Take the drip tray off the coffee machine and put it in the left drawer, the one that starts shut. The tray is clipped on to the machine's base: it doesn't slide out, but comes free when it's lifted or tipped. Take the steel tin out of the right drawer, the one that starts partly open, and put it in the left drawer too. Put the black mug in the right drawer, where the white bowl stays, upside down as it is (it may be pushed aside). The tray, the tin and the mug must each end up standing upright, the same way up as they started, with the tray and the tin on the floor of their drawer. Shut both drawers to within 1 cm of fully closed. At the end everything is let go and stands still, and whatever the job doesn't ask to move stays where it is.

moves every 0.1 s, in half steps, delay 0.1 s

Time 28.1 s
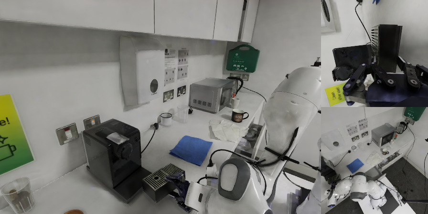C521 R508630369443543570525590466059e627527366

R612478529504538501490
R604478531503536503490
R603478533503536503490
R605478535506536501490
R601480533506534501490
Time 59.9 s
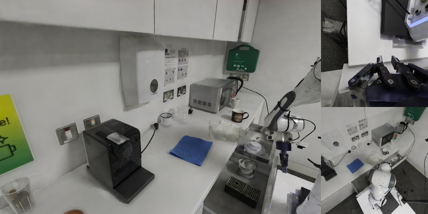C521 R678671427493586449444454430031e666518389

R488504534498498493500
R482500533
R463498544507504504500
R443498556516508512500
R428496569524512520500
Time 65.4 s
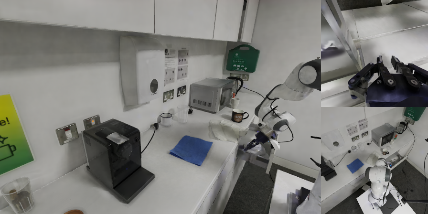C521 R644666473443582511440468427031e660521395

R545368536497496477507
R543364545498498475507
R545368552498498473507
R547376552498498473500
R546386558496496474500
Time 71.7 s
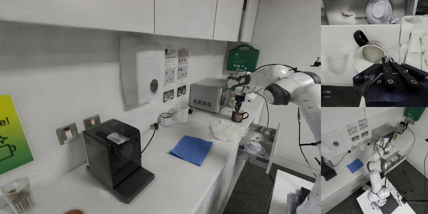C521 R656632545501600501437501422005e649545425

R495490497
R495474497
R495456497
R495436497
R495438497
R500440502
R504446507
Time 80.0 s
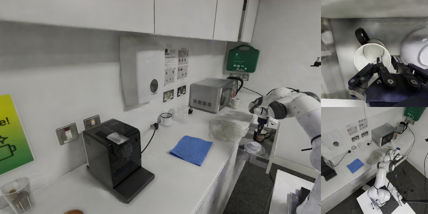C521 R715683548500600500437500422031e673574443

R501498496
R501498496
R501498496
R501498496
R499496498
R499496498
R499496498
R499496498
R499496498
R499496498
R499496498
R499496498
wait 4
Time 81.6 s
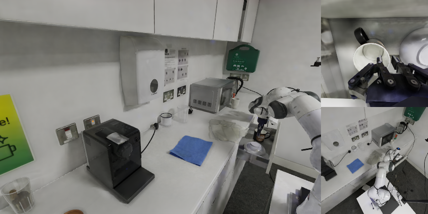C521 R715682547500600500437500422031e673573443

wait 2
R504476501
R504452499
R505410497
R504380491
R513374472497500503500
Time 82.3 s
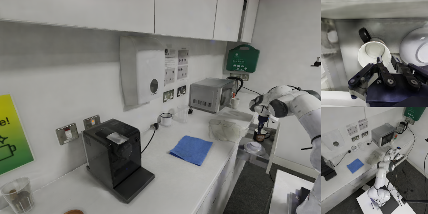C521 R716673549500600502437502422031e673568441

R521380454
R537416431497498505500
R547450415497498505500
R546476412499498506500
R550492413501500506500
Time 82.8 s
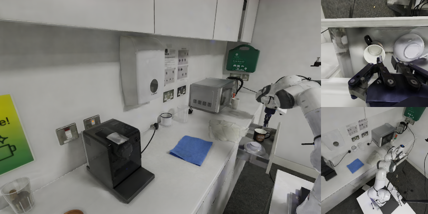C521 R722657540497600503437500422031e674555435

R551496416502500507500
R553496416504500507500
R538494437505500505500
R537492439506500508500
R537492439508500508500
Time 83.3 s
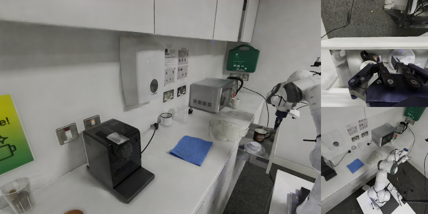C521 R732658526495600503437499422031e677546429

R542494436508500508500
R544510438508500508500
R542526444508500508500
R526554467509500506500
R512574486507500506500
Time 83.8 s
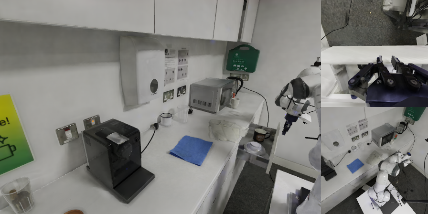C521 R740662513491599506437499422031e680542426

R501562504505500503500
R493554521
R490544533
R486530540
R485520544
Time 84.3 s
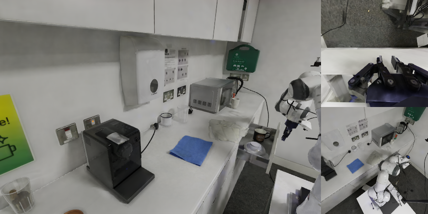C521 R738670511489599507437499422031e681544427

R487510546
R486506550
R480504557504504501500
R475506562505504503500
R457506576510506511500
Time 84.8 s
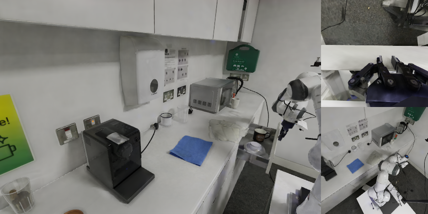C521 R734672514489599507439499421031e681545428

R437506592517506516500
R431506597516504518500
R424506603520502521500
R421504606522502522500
R418504608521502524500
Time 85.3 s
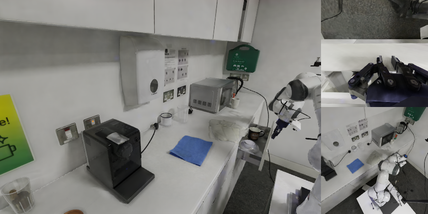C521 R724672522481597514437499422031e680546429

R419502606523500524500
R421502606523500526500
R421502606523500526500
R423500605523502526500
R429500600521502524500
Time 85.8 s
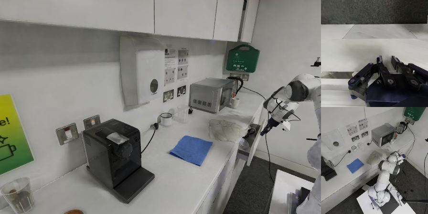C521 R709672534469592524438500422031e681548430

R439498592520502521500
R457498576515500516500
R467498568513500513500
R474498564512502511500
R482500557510502511500
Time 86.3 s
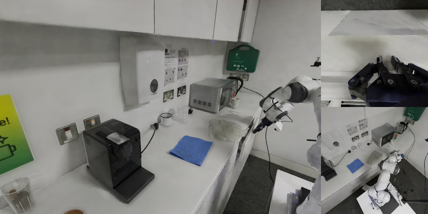C521 R699672543461587531438500422031e682551432

R483500555508502508500
R484500556506502508500
R485500554507502506500
R485500554507502506500
R483500554505502505500
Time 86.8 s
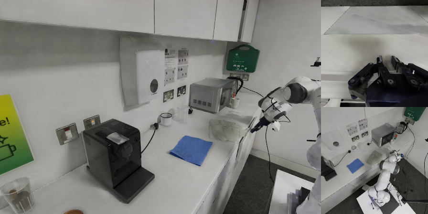C521 R696672546459586532438500421031e682553433

R483500554505502505500
R483500554505504505500
R486500548503504505500
R489500545503504505500
R492500543503504505500
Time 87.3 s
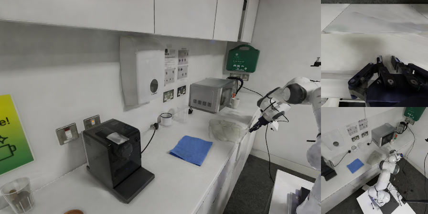C521 R694672547459585532439500421031e682554434

R493500539503504505500
R493500539503504505500
R493500539503506505500
R493500537503504505500
R494496534
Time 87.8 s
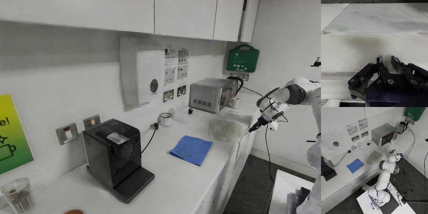C521 R694673549459585533438500422031e682555435

R498492526
R501488521
R505486514
R503486511
R500486508
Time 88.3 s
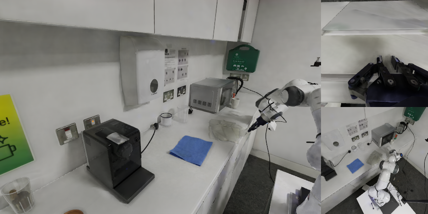C521 R693673552458584534437500422031e682557436

R499490504
R496492501
R494494499
R494494499
R494494499
R494494499
R494496499
R494496499
R494496499
R494496499
R494496499
R512492484
R532486469
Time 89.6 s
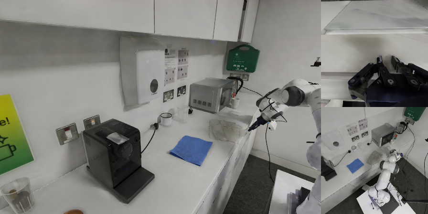C521 R694673553458584534437500422031e683557435

R554468445500500500510
R576452422500500498510
R577424403499498498535
R567400391499498496527
R549394392497496495540
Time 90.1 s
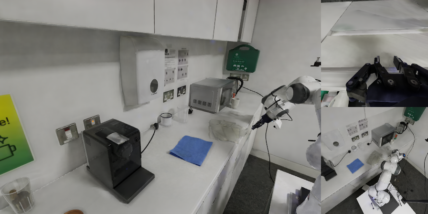C521 R701664549456582536436500423047e686552432

R535398395496496493535
R523438411494496492527
R520476425494498492518
R521506437492500492509
R523522446492500492500
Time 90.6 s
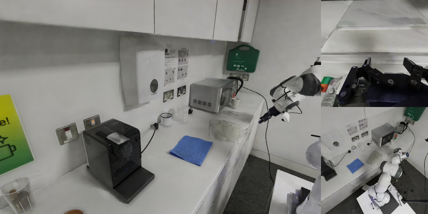C521 R703647541455581537437500422088e685540422

R524524452492500492500
R525520457494500492500
R521512464496500493500
R514504477498500493500
R507500487
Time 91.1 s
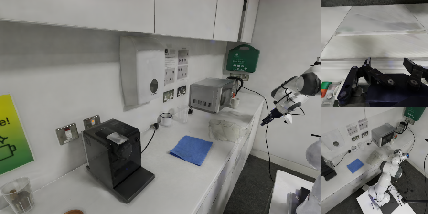C521 R706650536457584534437499423088e685538421

hold
hold
R501502504
R503504505
R503502505
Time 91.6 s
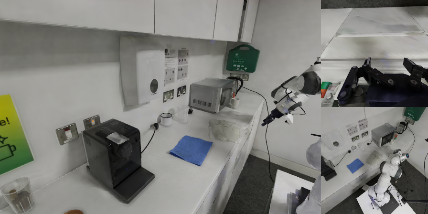C521 R706649535458584534437500423088e684537420

R503502505
R501502504
R501502504
R501502504
R501502504
R501502504
R501502504
R501502504
R501502504
R501502504
R501502504
R501502504
R501502504
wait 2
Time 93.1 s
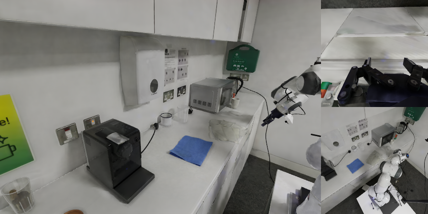C521 R706650535458584534437500422088e684537420

done
